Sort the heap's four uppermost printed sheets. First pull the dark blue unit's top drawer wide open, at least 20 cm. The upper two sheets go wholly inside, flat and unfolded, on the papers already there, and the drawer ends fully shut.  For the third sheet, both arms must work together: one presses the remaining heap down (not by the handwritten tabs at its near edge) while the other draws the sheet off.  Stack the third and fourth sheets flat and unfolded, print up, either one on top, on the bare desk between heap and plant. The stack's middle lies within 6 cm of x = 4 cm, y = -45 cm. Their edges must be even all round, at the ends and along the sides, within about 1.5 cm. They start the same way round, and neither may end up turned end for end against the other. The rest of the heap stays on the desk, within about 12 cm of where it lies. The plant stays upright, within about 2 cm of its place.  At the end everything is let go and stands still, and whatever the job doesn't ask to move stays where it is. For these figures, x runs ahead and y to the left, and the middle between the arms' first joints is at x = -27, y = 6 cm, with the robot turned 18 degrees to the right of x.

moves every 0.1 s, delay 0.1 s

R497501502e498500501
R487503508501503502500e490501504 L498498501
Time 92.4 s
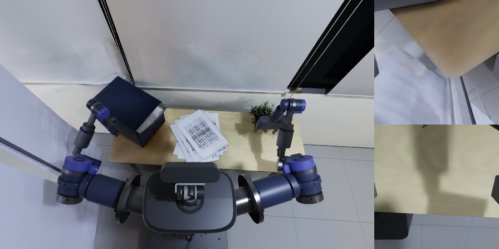C563 R620805392502600497600498501090e628789336 L381802394500600501574501432090e349779335

R474505515502505503500e482501507 L498498501
R460506522502506505500e473500510 L499498501
R447507527502508506500e465499513
R435506531502509507500e459498514
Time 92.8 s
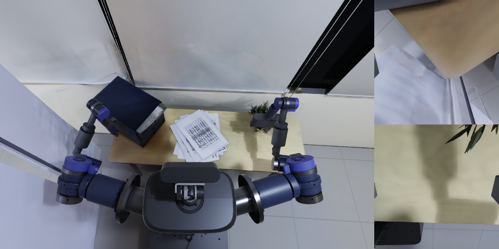C563 R605808400496600499600504492090e619789339 L381802394500600501574501432090e349779335

R424504533503510507500e453495515
R413500533503510508500e448493515
R403495531503510509500e445489515
R396490528503511509500e442485513
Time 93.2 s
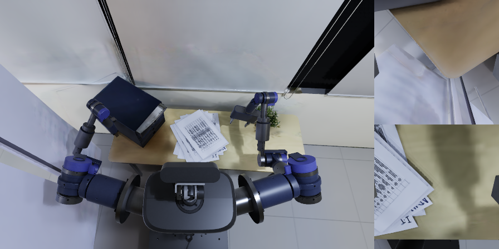C563 R565809414483598506595518474090e596785345 L381802394500600501574501432090e349779335

R391485523503510508500e441482511
R388479517504509508500e442478509
R388474510504509508500e444476506
R390471503503509508500e446474503
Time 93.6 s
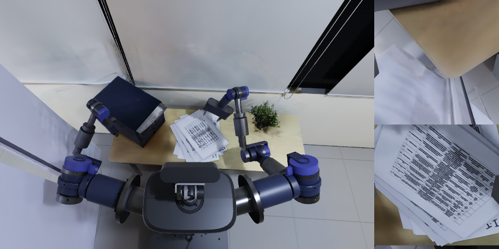C563 R525802420474596512588528462090e577778348 L381802394500600501574501432090e349779335

R395468497504508508500e449473500
R402467491504507508500e454474497
R411468486503506507500e459474496
R421470484503505506500e464476495
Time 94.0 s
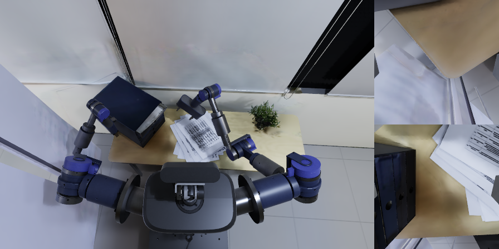C563 R484790417466592520579540453090e558768347 L381802394500600501574501432090e349779335

R434473483504504505500e470479493
R448478484503503504500e477483493
R462484487502502503500e483487495
R478490493e490492497
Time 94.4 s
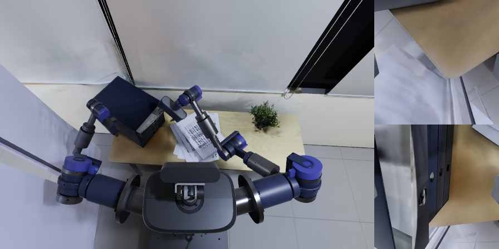C563 R461781410461589525574546451090e548761345 L381802394500600501574501432090e349779335

R491495497e496497499
R497498499
hold
hold
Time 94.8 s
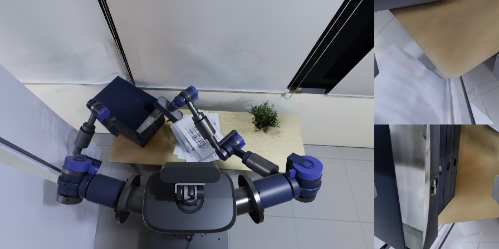C563 R460780410461589526574546451090e547760345 L381802394500600501574501432090e349779335

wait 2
R499505501
R498511502500501501500
R498514503e512506509
R498514502e515505513
R500514504
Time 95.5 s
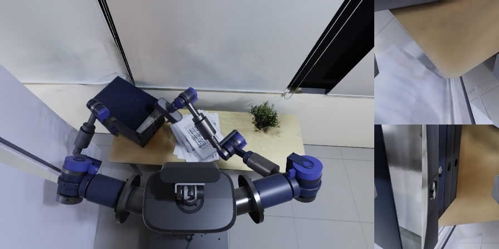C563 R459786412461588526573547450090e549762346 L381802394500600501574501432090e349779335

R499513504
R499514503
R498512501e510503508
R497511502e511501511
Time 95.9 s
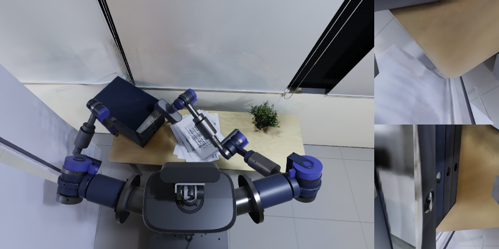C563 R458791412461588526573547450090e552763348 L381802394500600501574501432090e349779335

R497512505
R495512505
R494512504
R494512504e505499507
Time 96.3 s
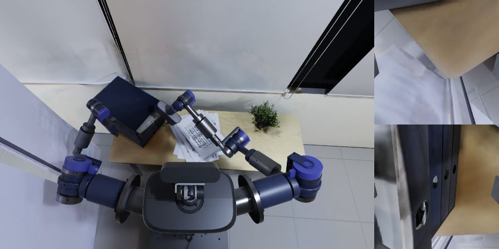C563 R457796414461588526572547450090e554763350 L381802394500600501574501432090e349779335

R496509502e506499508
R504503499
R510500494500501500500
R512500492
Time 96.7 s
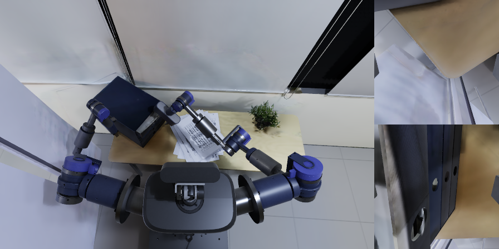C563 R457797413461588527572547450090e556764352 L381802394500600501574501432090e349779335

R512500492499500499500e511506504
R512500492e512504507
R513500492499500499500
R512500492
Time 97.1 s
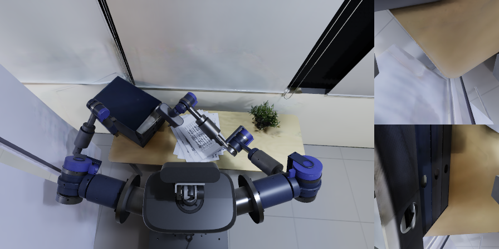C563 R462797410462589526573546450090e560767352 L381802394500600501574501432090e349779335

R510501494499500499500
R510501494
R511500492500500499500
R512500491e512503506
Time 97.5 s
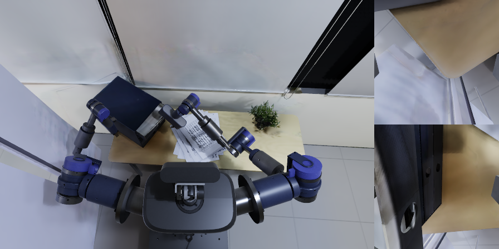C563 R466797407462589525573545449090e563769352 L381802394500600501574501432090e349779335

R512500492499500499500e512502507
R513501493
R512500492499500498500
R512500492
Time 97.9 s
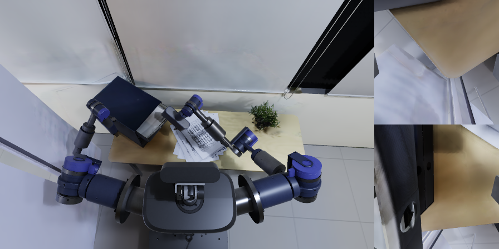C563 R471797403464590524574543449090e567771353 L381802394500600501574501432090e349779335

R509500493
R510501493
R512500493499500499500e511503505
R512500492e511502506
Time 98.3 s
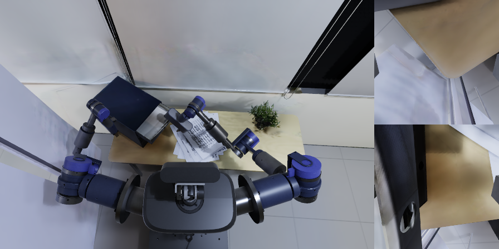C563 R475797400465591523575542448090e570773352 L381802394500600501574501432090e349779335

R512500492
R512500492500501499500
R512500492
R512500492499500499500
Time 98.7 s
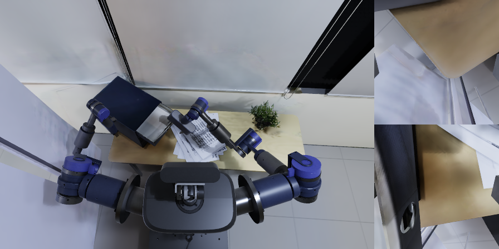C563 R480797397466591523575541448090e573775353 L381802394500600501574501432090e349779335

R510500494
R510500493
R511500492499500499500e509501504
R512500492e509501505
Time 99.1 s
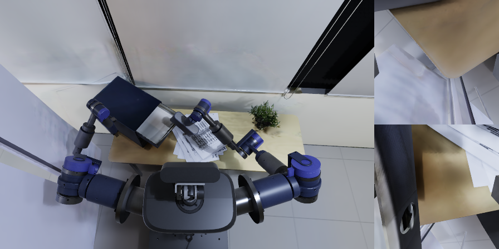C563 R485797394467592522575539447090e576776353 L381802394500600501574501432090e349779335

R512500492500500498500
R512500492
R512500492499500499500
R512500492
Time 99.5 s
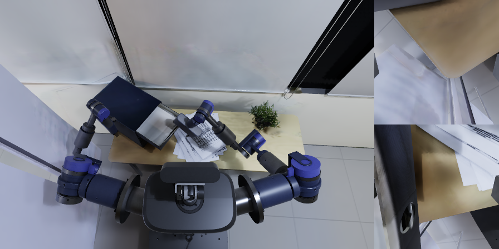C563 R490797391469592522576538447090e579777353 L381802394500600501574501432090e349779335

R509500493
R510500493
R511500492499500499500
R512500492
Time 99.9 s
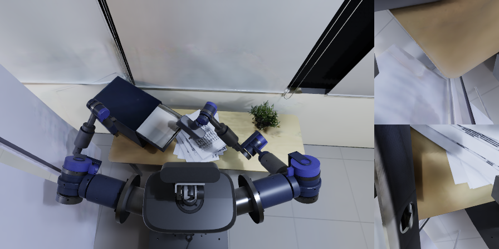C563 R494797388469593521577537447090e582779352 L381802394500600501574501432090e349779335

R512500492499500499500
R512500492
R512500492499500499500
R512500492
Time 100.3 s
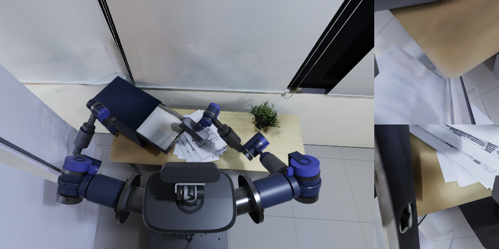C563 R499796384471594520577535447090e584781351 L381802394500600501574501432090e349779335

R510500493
R510500493500500499500
R511500492499500498500
R512500492
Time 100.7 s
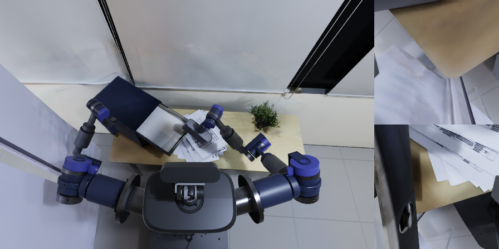C563 R504796381472594519578534447090e587782350 L381802394500600501574501432090e349779335

R512500492
R512500492
R512500492499500499500
R512500492
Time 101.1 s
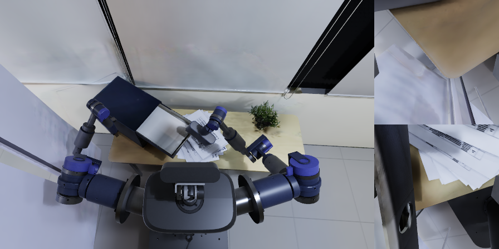C563 R509796378473595518578533447090e589783349 L381802394500600501574501432090e349779335

R509499493
R503484497
R499468501
R510464503500500500470
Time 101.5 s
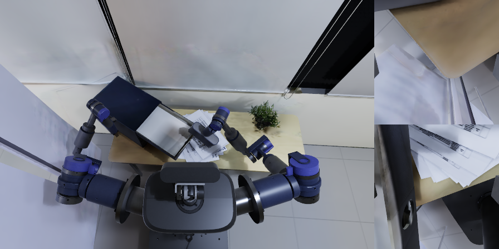C563 R511791376474595517578531446090e589782351 L381802394500600501574501432090e349779335

R523467503500500500470
R528472505500501500472
R527475505500500500482
R515486503500500500493
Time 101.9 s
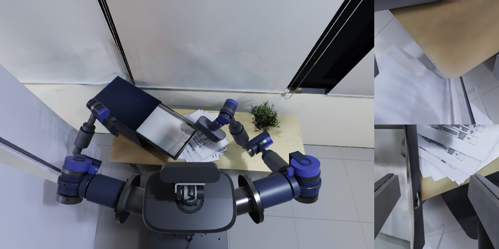C563 R521779377474595517578531446048e587777356 L381802394500600501574501432090e349779335

R504496501
hold
hold
R507515508498503499500e511506496
R529555523492511495500e537520484
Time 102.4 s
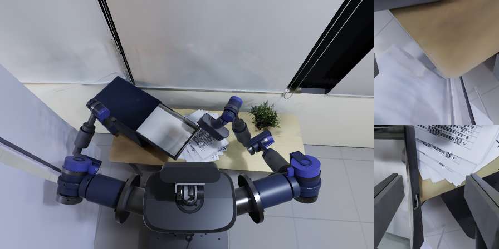C563 R525782381475596516576529442047e596780354 L381802394500600501574501432090e349779335

R562601535486520489500e566532469
R592627531485524485500e581532457
R563578514492514490500e550518472
R563566504493510491500e543511474
